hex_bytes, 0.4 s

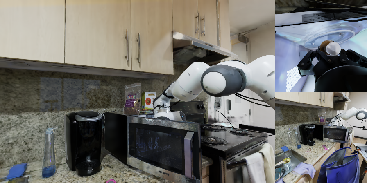R 46 285 991, -60 52 61, -77 -16 -62, 65. Camera 395, 0 -4 100, 100 1 0

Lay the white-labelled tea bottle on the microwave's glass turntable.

7F87FA7F97FC7F77FD006
